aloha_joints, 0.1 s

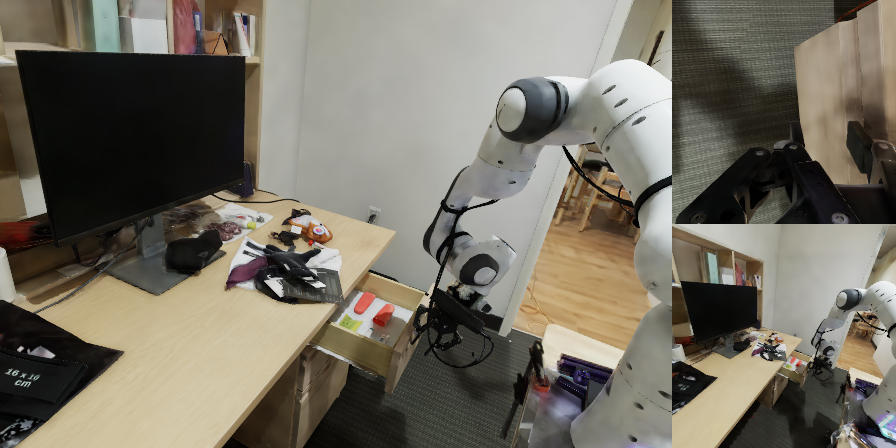R joints -39 58 -2 -114 80 152 -30, 385 -286 -127, 32 31 -90, 94 -1 33, 38. Camera 183 597 597, 45 -79 -42, -83 -54 12
[-0.688, 1.012, -0.030, -1.984, 1.388, 2.647, -0.521, 0.43]

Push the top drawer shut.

[-0.782, 1.095, 0.065, -1.856, 1.560, 2.595, -0.706, 0.44]
